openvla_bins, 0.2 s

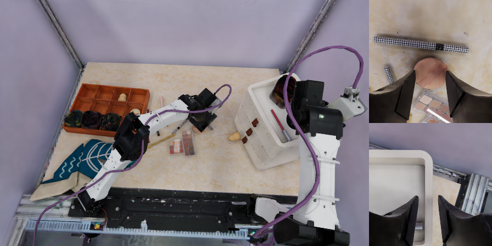R 412 27 661, 78 9 62, 28 83 -48, 32. L 72 11 1002, 31 20 93, 66 66 -37, 46. Camera 894, 1 -50 -87

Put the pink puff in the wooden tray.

128 128 128 128 128 128 91 128 128 128 128 128 128 0
